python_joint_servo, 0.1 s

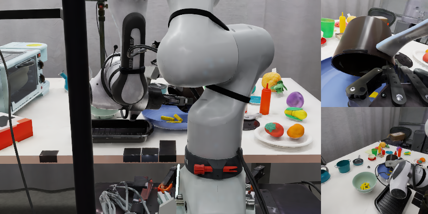R joints 36 34 -5 -126 -80 101 -30, 522 23 87, 43 -89 -18, -87 -46 18, 10. Camera -755 99 480, 95 1 -31, 1 -100 0
arm.servo_j([0.621, 0.597, -0.083, -2.199, -1.395, 1.759, -0.523])
arm.gripper.move(0.010)

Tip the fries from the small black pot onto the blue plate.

arm.servo_j([0.616, 0.593, -0.080, -2.200, -1.388, 1.760, -0.525])
arm.gripper.move(0.000)
